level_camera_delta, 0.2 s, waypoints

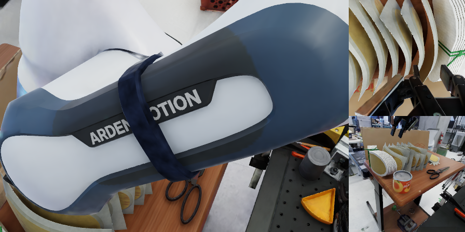R -182 508 254, -32 95 -7, -44 -21 -87, 37. Camera 670, 0 81 59, 100 0 0

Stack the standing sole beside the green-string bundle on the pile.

R491511484508500500501
